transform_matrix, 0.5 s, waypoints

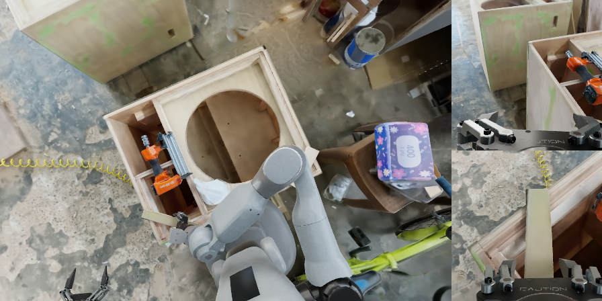R 291 206 773, 25 46 -85, 76 -64 -12, 60. L 296 457 954, 76 -29 -58, -36 -93 0, 101. Camera 419 -96 1807, 4 -2 -100, -43 -90 0
right matrix: 0.602 0.759 0.250 0.291 0.617 -0.640 0.457 0.206 0.507 -0.120 -0.854 0.773; gripper: 0.060
left matrix: 0.545 -0.355 0.759 0.296 -0.209 -0.935 -0.287 0.457 0.812 -0.002 -0.584 0.954; gripper: 0.101

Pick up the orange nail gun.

right matrix: 0.620 0.742 0.254 0.292 0.606 -0.659 0.445 0.193 0.498 -0.122 -0.859 0.805
